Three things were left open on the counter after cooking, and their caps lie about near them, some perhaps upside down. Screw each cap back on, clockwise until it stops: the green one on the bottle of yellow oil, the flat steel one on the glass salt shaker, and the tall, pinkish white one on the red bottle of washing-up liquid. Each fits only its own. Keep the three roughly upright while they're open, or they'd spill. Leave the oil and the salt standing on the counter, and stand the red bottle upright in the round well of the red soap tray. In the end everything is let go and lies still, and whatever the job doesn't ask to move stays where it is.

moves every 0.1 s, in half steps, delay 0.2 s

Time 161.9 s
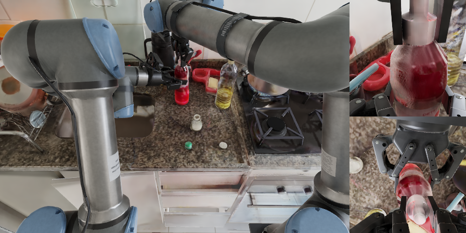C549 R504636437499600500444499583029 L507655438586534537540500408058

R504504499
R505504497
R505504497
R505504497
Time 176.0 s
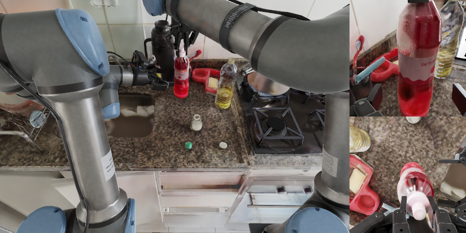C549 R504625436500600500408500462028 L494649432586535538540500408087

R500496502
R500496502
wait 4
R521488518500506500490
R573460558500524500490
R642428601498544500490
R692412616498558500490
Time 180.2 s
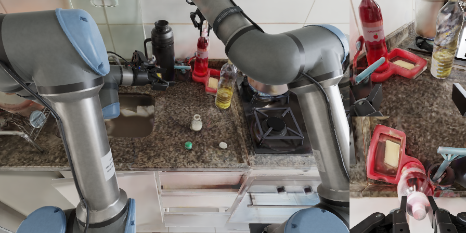C549 R530629479500600500400500501028 L494649432586535538540500408087

R502504500
R502506500
R502512500
R502508500
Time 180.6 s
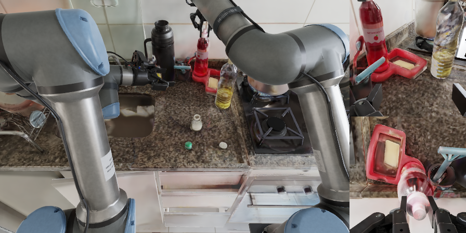C549 R530630478500600500400500501028 L494649432586535538540500408087

R502508500
R502506500
R502506500
R502504500
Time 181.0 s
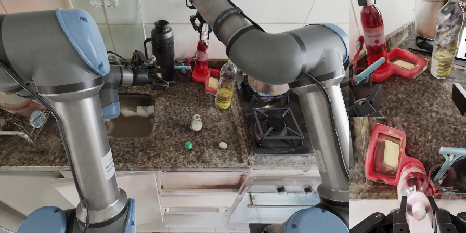C549 R530632479500600500400500501028 L494649432586535538540500408087

R502504500
R502502500
R502504498
R502502498
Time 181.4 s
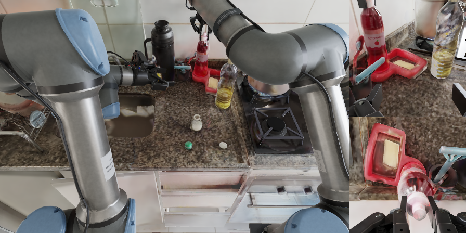C549 R530634479500600500400500501028 L494649432586535538540500408087

R502502500
R502502500
R502502500
R502504500
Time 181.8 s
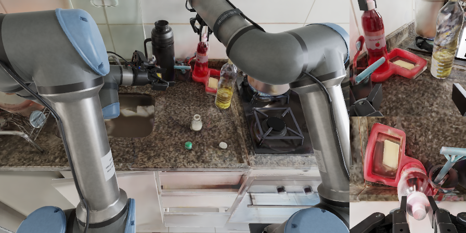C549 R530634478500600500400500501028 L494649432586535538540500408087

R502502500
R502502500
R502504500
R502502500
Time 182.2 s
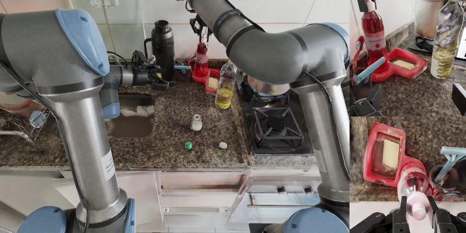C549 R530635478500600500400500501028 L494649432586535538540500408087

R502504500
R504504499
R504502499
R502502498
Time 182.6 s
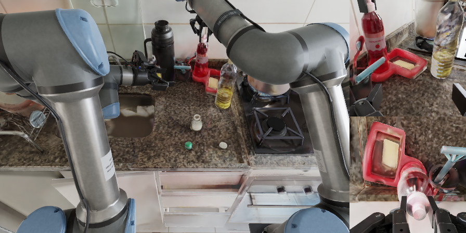C549 R530635479500600500400500501028 L494649432586535538540500408087

hold
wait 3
R502502500500500500520
R502502500500500500520
R502502500500500500520
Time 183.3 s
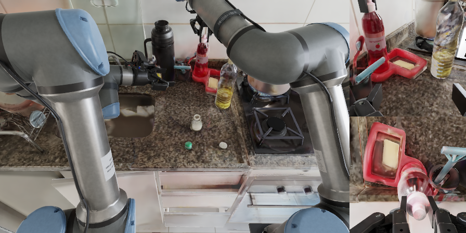C549 R530635478500600500400500501028 L494649432586535538540500408087

R500500500500500500515
R500488500
R500476500
R500466500
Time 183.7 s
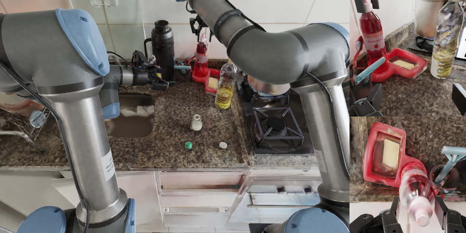C549 R530635478500600500400500501048 L494649432586535538540500408087

R500468498
R499468496
R499468496
R499466496
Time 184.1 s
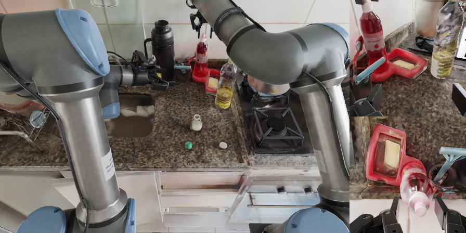C549 R531630478500600500400500501048 L494649432586535538540500408087

R497466493
R497480495
R498490498
R500496500
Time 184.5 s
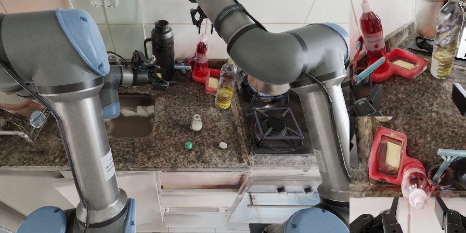C549 R530625477500600500400500501048 L494649432586535538540500408087

R498496500
R498496500
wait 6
R498500498500498500500
R494498491500492500500
R485500479502484502500
R480502466504476503500
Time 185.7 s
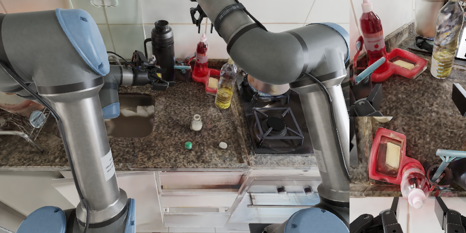C549 R530624477500600500400500499048 L494649432586535538540500408087

R476504451506468503500
R477506439508462503500
R477512425508458503500
R481518413508458503500
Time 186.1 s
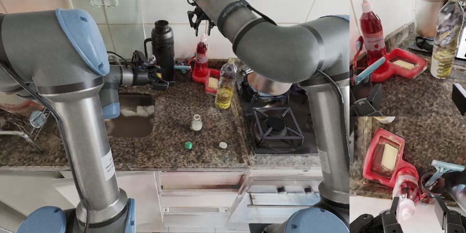C549 R526625469498600503402499481048 L494649432586535538540500408087

R485524404508456501500
R492528397510456502500
R497532394508456501500
R502534397508460501500
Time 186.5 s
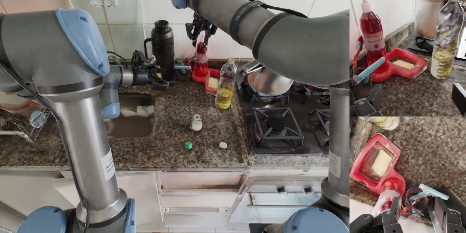C549 R523628452495600508411499455048 L494649432586535538540500408087

R505536403506464501500
R509532416508470501500
R510526435506478501500
R507516459504486501500
